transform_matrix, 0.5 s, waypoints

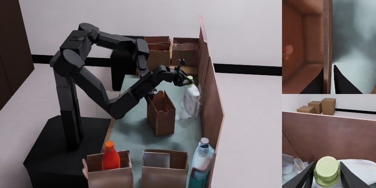R 663 -158 347, 91 22 -36, 24 -97 0, 45. L 439 -69 106, 17 -25 -95, -93 -36 -7, 13. Camera 542 -1551 1193, -9 82 -56, 99 10 0
right matrix: 0.348 0.240 0.906 0.663 0.089 -0.971 0.223 -0.158 0.933 0.003 -0.360 0.347; gripper: 0.045
left matrix: 0.323 -0.932 0.166 0.439 -0.899 -0.357 -0.254 -0.069 0.296 -0.067 -0.953 0.106; gripper: 0.013

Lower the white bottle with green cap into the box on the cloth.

right matrix: 0.349 0.241 0.906 0.663 0.088 -0.971 0.225 -0.158 0.933 0.001 -0.360 0.347; gripper: 0.000
left matrix: -0.032 -0.814 0.580 0.418 -0.866 -0.268 -0.423 -0.061 0.500 -0.515 -0.696 0.123; gripper: 0.014
